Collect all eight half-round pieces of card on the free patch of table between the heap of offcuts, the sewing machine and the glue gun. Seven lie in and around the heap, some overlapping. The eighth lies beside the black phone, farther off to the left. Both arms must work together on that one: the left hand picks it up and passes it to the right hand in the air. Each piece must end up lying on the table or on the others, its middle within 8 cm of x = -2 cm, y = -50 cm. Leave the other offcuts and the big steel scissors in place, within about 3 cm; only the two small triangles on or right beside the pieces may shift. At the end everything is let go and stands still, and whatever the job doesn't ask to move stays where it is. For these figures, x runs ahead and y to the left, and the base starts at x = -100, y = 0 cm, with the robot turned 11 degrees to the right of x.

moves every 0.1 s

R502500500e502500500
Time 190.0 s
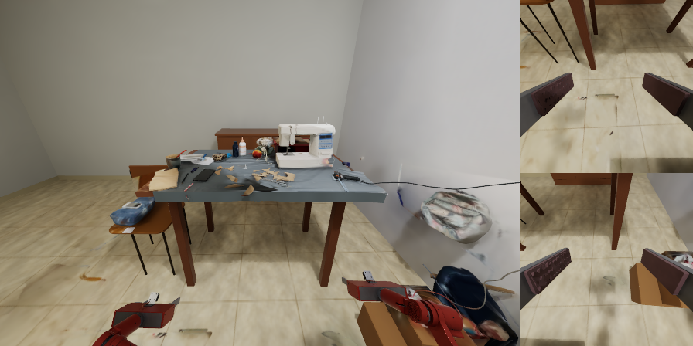C522 R601682382499566575600502500094e605643257 L404695369501566575600500498094e397646244 E500523

R512499497e507500497 L498497502
R522498495500502501500e514499495 L498497502
R533496493500503501500e521498494 L499498502
R542493491500503501500e527496492 L500499502
R549488489500503501500e533494490 L500499501
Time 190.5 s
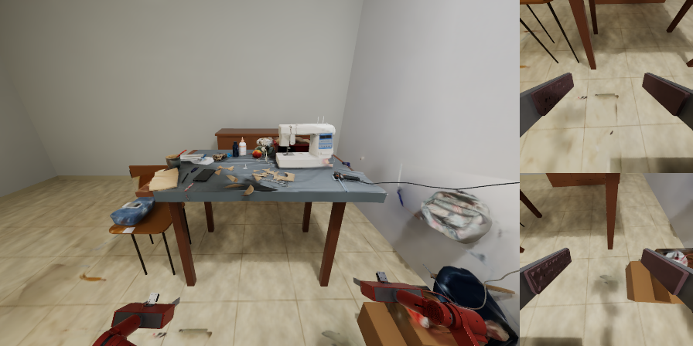C522 R614679379500566575600504497094e615641254 L404696369501567575600501498094e397646244 E500523

R555483487500503500500e539491488 L499499501
R558477485501503500500e543487486
R559470483e547483483
R559463481501501500500e549478482
R556455479502500500500e550472480
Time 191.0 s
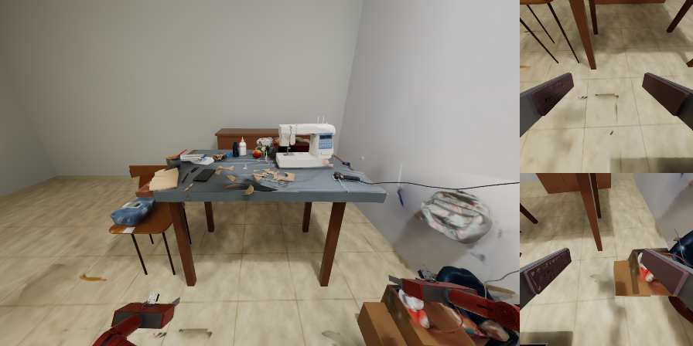C522 R643664370500565576600506494094e638632247 L404695369501566575600501498094e397646244 E500523

R551448478503499499500e550467478
R544441477502497498500e549460478
R536436475502495497500e548454478
R525432474502494496500e544448477
R513431473500492496500e540443479
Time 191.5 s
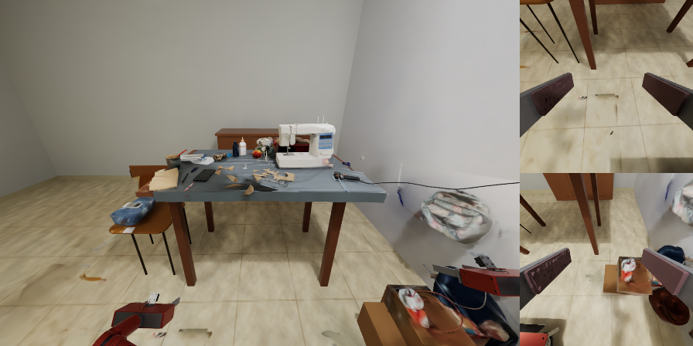C522 R660631358496562578600503503094e662610236 L404695369501566575600501498094e397646244 E500523

R502430472499489495500e535438482
R491431471498488494500e529434482
R480436470497487494500e523431484
R470442468495486493500e516430486
R463450466493485493500e510430490
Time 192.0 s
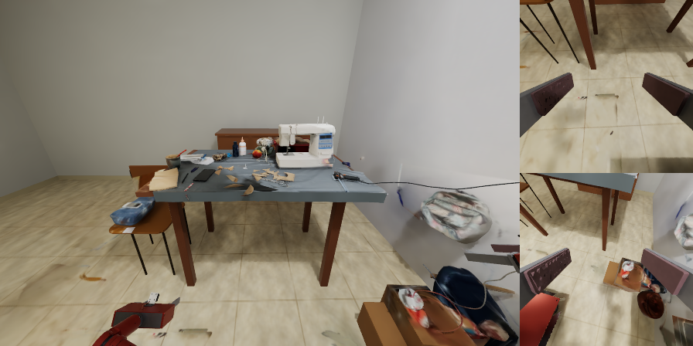C522 R650598341484568571596495527094e674575228 L404695369501566575600501498094e397646244 E500523

R459456464492485493500e503433492
R453467463490484492500e498433495
R453472462490485492500e493435497
R453479460489485493500e488439499
R455484460488486493500e485444501
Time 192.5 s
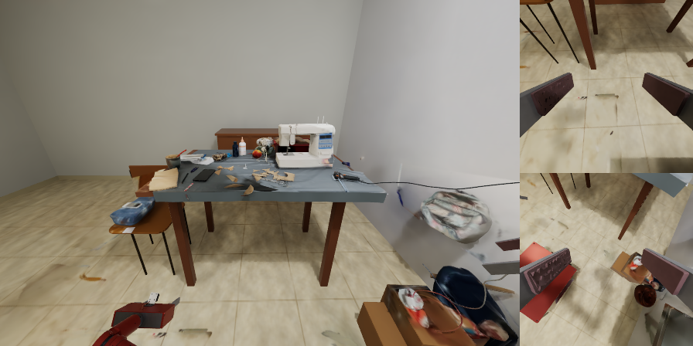C522 R625582321475582551584492554094e672542225 L404695369501566575600501498094e397646244 E500523

R458489461488488493500e482448504
R462493462488489493500e481454505
R468496464488490494500e480460506
R472498468489491494500e481465506
R477499473491493495500e483472506
